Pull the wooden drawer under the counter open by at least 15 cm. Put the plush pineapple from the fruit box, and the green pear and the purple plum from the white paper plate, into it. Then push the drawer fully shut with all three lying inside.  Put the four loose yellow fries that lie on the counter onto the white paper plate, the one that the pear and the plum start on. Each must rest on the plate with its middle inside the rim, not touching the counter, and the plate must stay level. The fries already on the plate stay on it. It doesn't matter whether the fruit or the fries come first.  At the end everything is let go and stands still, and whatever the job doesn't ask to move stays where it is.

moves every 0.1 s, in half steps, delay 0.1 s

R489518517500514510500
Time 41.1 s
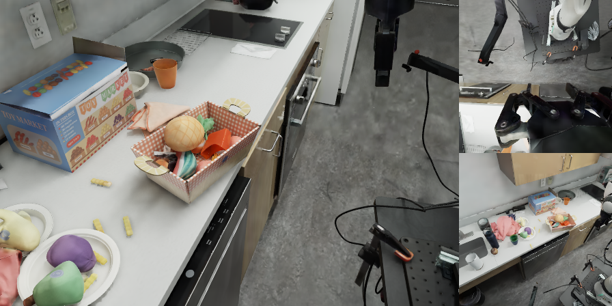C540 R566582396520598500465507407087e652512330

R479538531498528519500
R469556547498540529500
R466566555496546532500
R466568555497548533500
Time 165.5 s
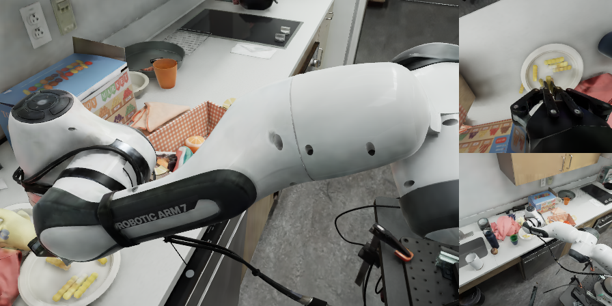C540 R422646347479597510440495420011e553562324

R439516464506474509490
R443516469506476509490
R448514476504480508490
R460520490502486507490
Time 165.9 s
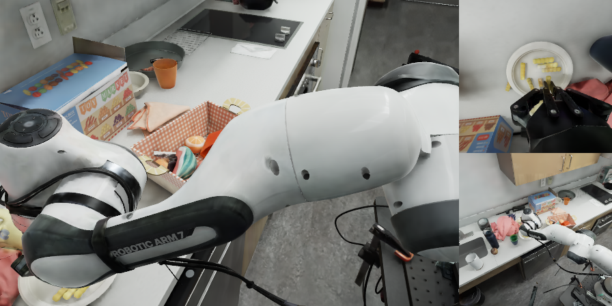C540 R417648340475596510449496414011e551567323

R470524500501490506490
R475528506499492504490
R480528507498494503490
R481526505498494503490
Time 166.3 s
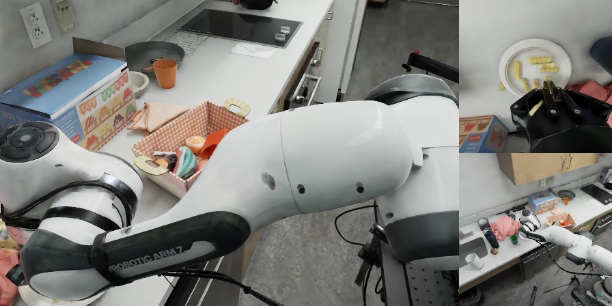C540 R414650339473596511451496413011e550570323

R482524504498494503490
R482520504498494503490
R483516502498494503514
R483510502498494503513
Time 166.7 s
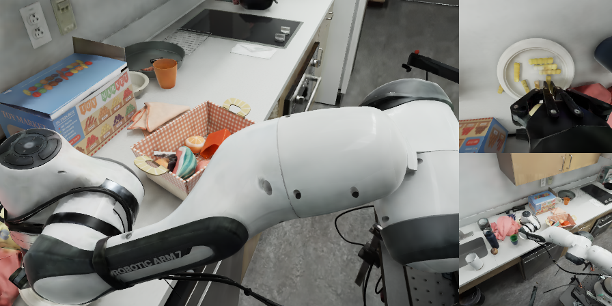C540 R414653339473596511451496413011e550572323

R483508502498494503513
R483506502498494503506
R485508504498494503500
R486506505
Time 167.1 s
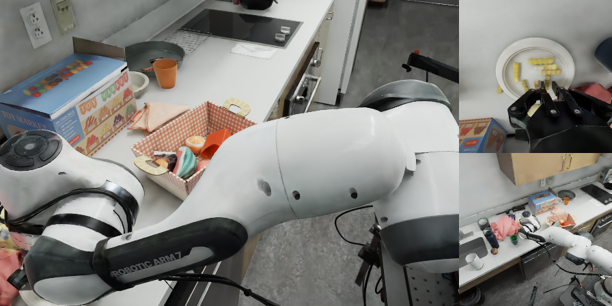C540 R414653339472596510452496412024e550572324

R489506504
R493502500
R495500496
R499498494
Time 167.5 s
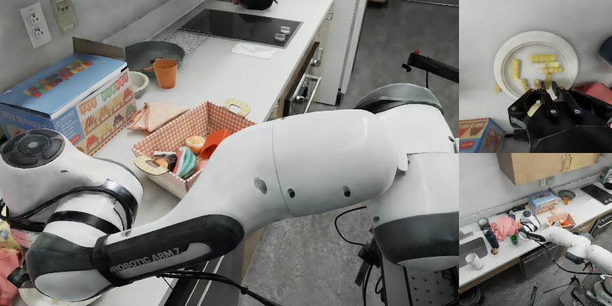C540 R412654340471595509454495411024e549574325

R501498496
hold
hold
R504500501
R504500501
R504500501
R504500501
R504500501
R504500501
R504500501
R504500501
R504500501
R503500500
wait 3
R513472510500506497500
R523446520500512497500
